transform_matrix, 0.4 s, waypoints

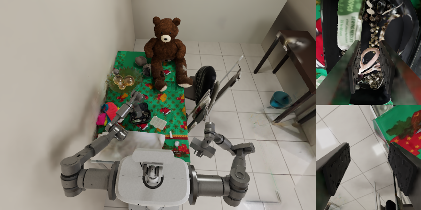R 277 -319 147, 1 0 -100, 50 87 0, 44. L 639 194 64, -1 0 -100, 89 46 -1, 20. Camera -150 -16 1395, 57 2 -82, 5 -100 2
right matrix: -0.866 0.500 0.006 0.277 0.500 0.866 0.000 -0.319 -0.005 0.003 -1.000 0.147; gripper: 0.044
left matrix: -0.463 0.886 -0.006 0.639 0.886 0.463 -0.002 0.194 0.001 -0.006 -1.000 0.064; gripper: 0.020

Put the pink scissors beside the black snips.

right matrix: -0.867 0.499 0.011 0.279 0.499 0.867 0.003 -0.318 -0.008 0.008 -1.000 0.148; gripper: 0.045
left matrix: -0.029 1.000 -0.007 0.640 1.000 0.029 -0.002 0.195 -0.001 -0.007 -1.000 0.099; gripper: 0.017
